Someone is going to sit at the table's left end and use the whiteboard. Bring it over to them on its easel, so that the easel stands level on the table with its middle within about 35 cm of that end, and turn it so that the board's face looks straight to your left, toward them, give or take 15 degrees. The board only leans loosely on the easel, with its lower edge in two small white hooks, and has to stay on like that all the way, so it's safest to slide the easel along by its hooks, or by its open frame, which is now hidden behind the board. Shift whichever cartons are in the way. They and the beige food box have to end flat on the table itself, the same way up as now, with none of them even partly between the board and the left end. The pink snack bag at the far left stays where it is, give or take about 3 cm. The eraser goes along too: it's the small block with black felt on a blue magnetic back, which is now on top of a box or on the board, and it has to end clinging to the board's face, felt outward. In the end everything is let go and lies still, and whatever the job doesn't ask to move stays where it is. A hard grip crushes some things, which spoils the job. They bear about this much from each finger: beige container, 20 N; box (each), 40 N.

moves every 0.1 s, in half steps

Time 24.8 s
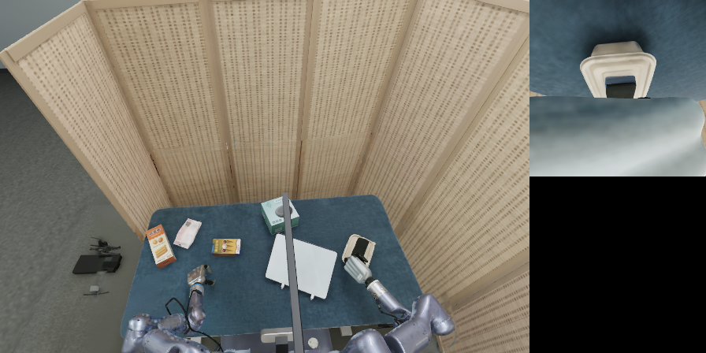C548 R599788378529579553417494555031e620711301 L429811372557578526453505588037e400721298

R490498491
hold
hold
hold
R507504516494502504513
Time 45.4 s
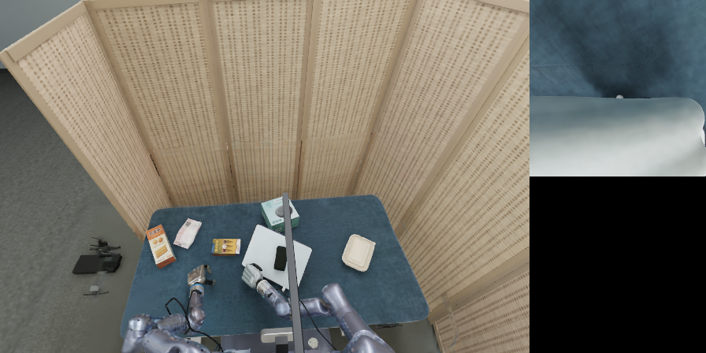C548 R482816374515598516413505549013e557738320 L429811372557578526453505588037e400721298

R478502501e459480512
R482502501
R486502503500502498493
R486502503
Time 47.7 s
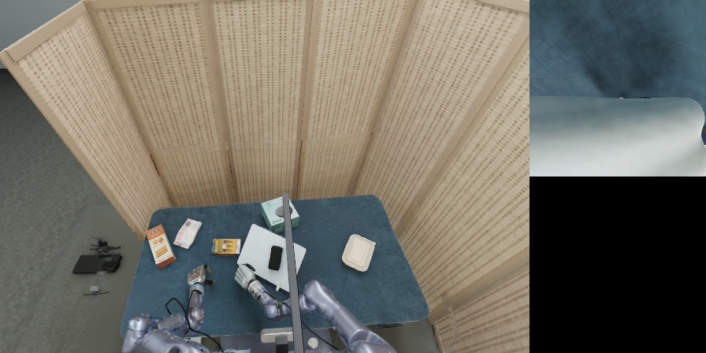C548 R474813371515598516414505550029e545730323 L429811372557578526453505588037e400721298

R503460452491496512506
R532464460489498515511
R554468469489502517510
R568472474489504515507e575476526
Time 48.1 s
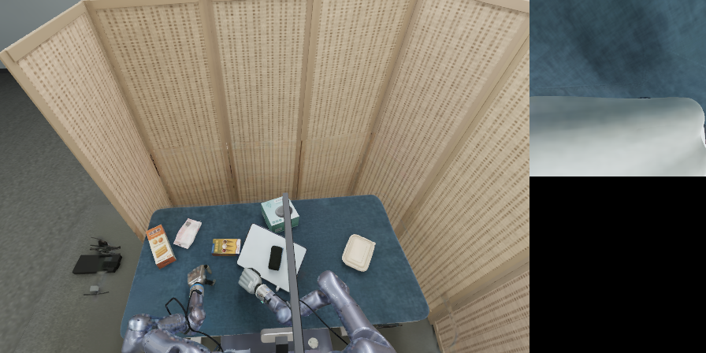C548 R480806362503600507413499549037e556727328 L429811372557578526453505588037e400721298

R541484484494502508500e539480516
R544488493498502506509
R559484487493506512509
R577484490491508512506
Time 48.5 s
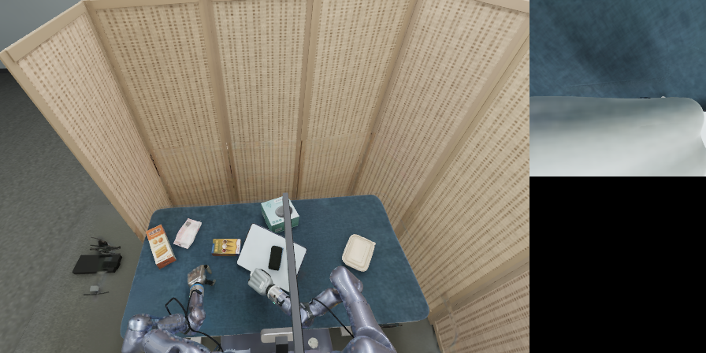C548 R491803359496600502415495552042e568724330 L429811372557578526453505588037e400721298

R548488497496506506500
R548490497498506506508
R559488491495508510508
R578488496494512508505
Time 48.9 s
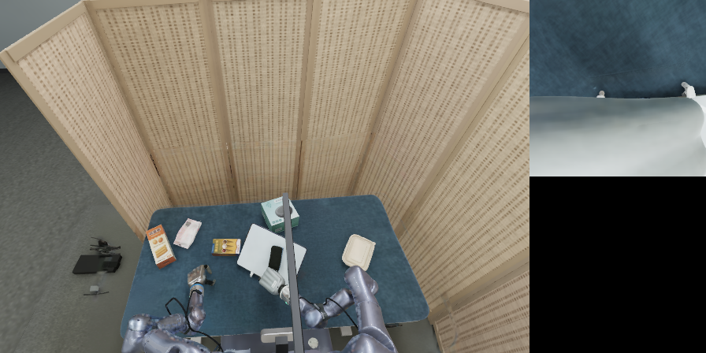C548 R502800358490600499418492557047e579722329 L429811372557578526453505588037e400721298

R550492499496506504500
R548492499498506504507
R560490493498508508507
R576490494496512508506
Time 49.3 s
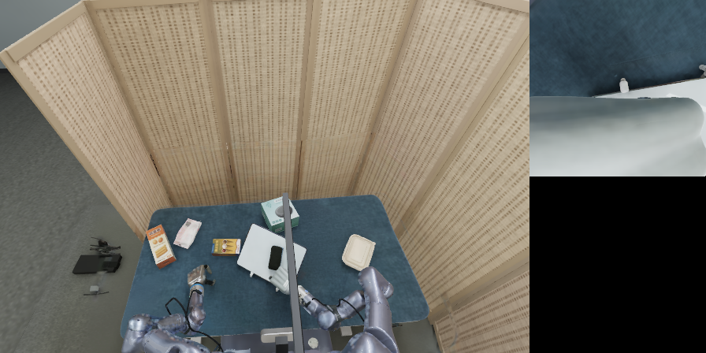C548 R513798357485599497422490561050e590720326 L429811372557578526453505588037e400721298

R550494499498508504500
R548494497500508504506 L514502499500496498500
R560490493498510508505 L526502495500492498500
R578492494498512506500e551476477 L538502494500490498500
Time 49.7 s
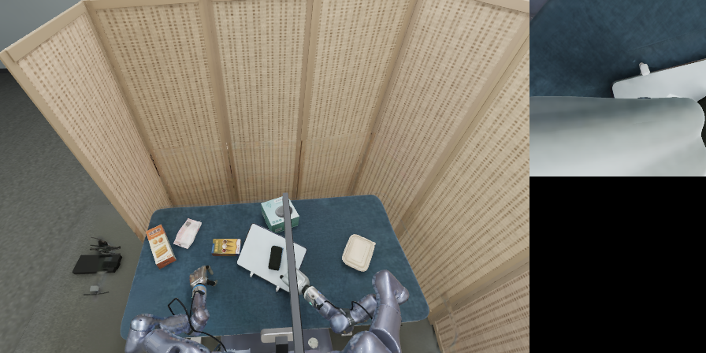C548 R525797356480598497427487567052e599718322 L432812371556578528449506586037e402724299

R550494497500508502500e529482488 L524500499500492500500
R546494495500508502500 L536498498500486500500
R559490491500510506500 L552498495500480500500
R579492492500512506500 L575502488500478496500
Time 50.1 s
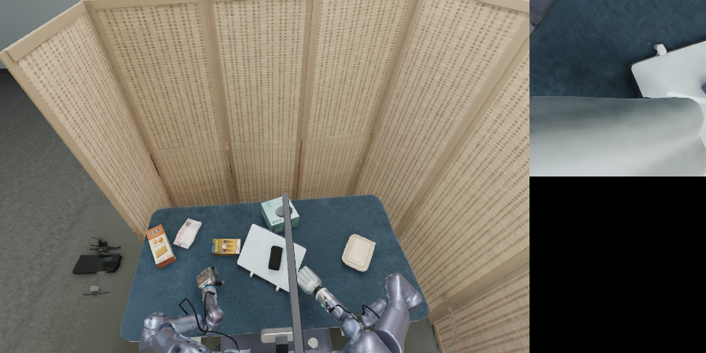C548 R536795355477597498432485572052e606714318 L440812370552578534440505580037e409731301

R550494495500508502500 L544500493500484498500
R548494493500508502500 L544500495500484500500
R557492487500510506500 L552500495500478502500
R577494486502512502500 L577502488500478498500
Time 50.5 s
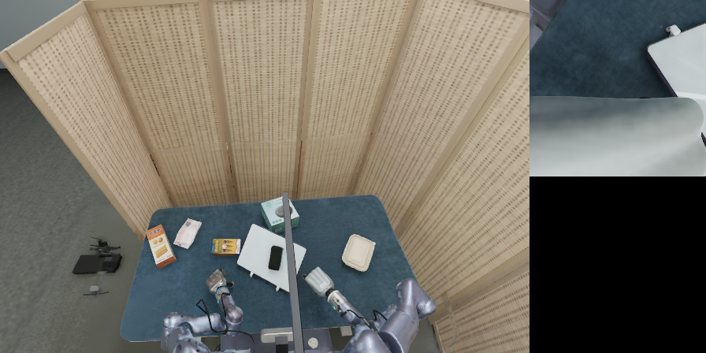C548 R547793353473596500438483576052e613711312 L451812369547578541430505571037e421740304

R549494491502508502500 L544500493500484498500
R545494489502508502500 L538502494500486500500
R549494485504508502500 L538504494500482502500e571514522
R553496485504508500500 L555506491498484498500e575508526
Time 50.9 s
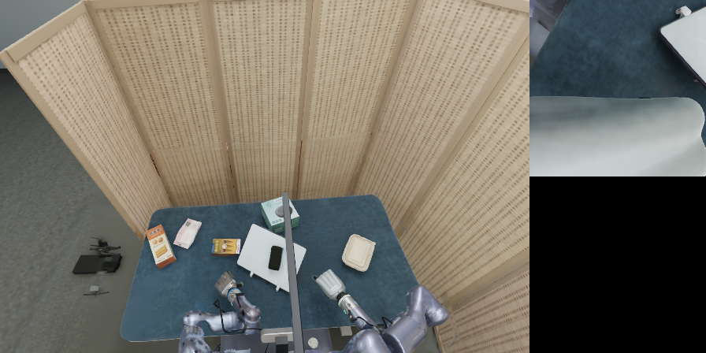C548 R557792351472596503443480579052e617709306 L460812367542578546422506562037e435745306

R541496488502508502500 L540504494498488500500
R531496492502506502500 L530502496500490500500
R527498492 L524502495500492500500
R521498491502504500500 L520504495500494500500e536482530
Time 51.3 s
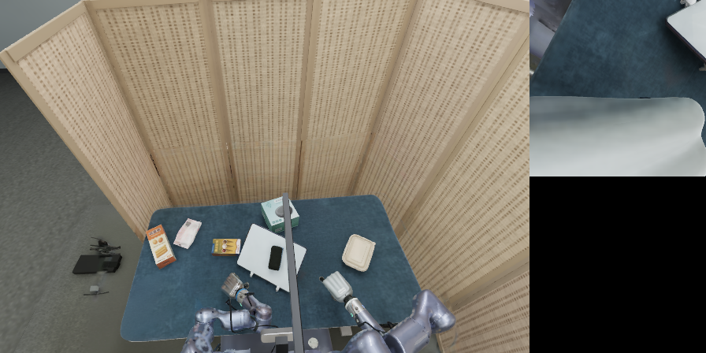C548 R563791349471595506446478581052e619708303 L466813366540578549418507556037e445745309

R518498493 L516504497500494502500
R514498493502502502500 L512502499
R514498493 L514502497500496502500
R516500493502504500500 L514502495
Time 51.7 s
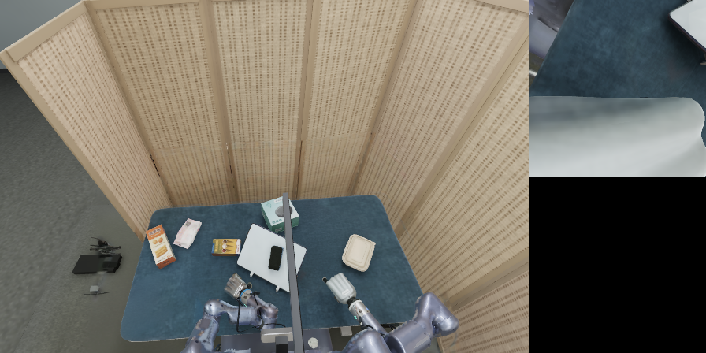C548 R566791348470595508447477582052e621708301 L469814366537578551416506553037e451741315

R514500495 L514502497498496500500
R508500494 L506502498
L504502498
hold
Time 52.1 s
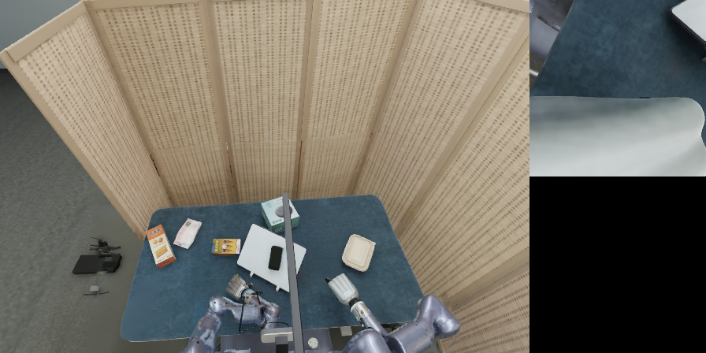C548 R567791348470595508448476582052e621708299 L470814366536578551415506552037e454739317

hold
hold
L513508515
L522514527500502502500
L521510521
